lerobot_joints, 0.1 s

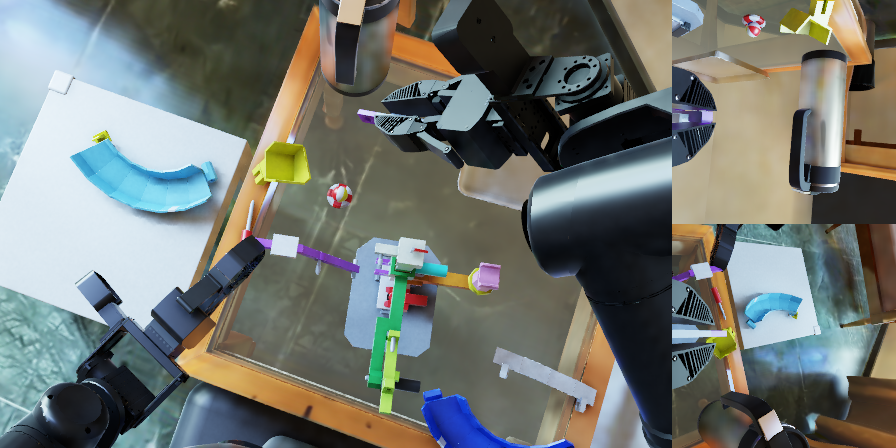R joints -30 -19 40 -110 11 63 69, 423 37 380, 3 68 -74, 98 -18 -13, 15. L joints 25 19 -18 -72 95 6 -48, 274 160 172, 90 -42 -7, 7 0 100, 10. Camera 172 16 1086, 18 6 -98, 31 -95 0
{"right_j1.pos": -30.4, "right_j2.pos": -18.9, "right_j3.pos": 40.0, "right_j4.pos": -109.7, "right_j5.pos": 11.0, "right_j6.pos": 63.5, "right_j7.pos": 69.1, "right_grip.pos": 15, "left_j1.pos": 25.3, "left_j2.pos": 19.0, "left_j3.pos": -18.4, "left_j4.pos": -72.1, "left_j5.pos": 94.6, "left_j6.pos": 5.6, "left_j7.pos": -47.8, "left_grip.pos": 10}

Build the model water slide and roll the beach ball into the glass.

{"right_j1.pos": -30.4, "right_j2.pos": -18.9, "right_j3.pos": 40.0, "right_j4.pos": -109.7, "right_j5.pos": 11.0, "right_j6.pos": 63.5, "right_j7.pos": 69.1, "right_grip.pos": 0, "left_j1.pos": 21.7, "left_j2.pos": 17.5, "left_j3.pos": -19.5, "left_j4.pos": -66.9, "left_j5.pos": 92.1, "left_j6.pos": 3.8, "left_j7.pos": -52.9, "left_grip.pos": 0}
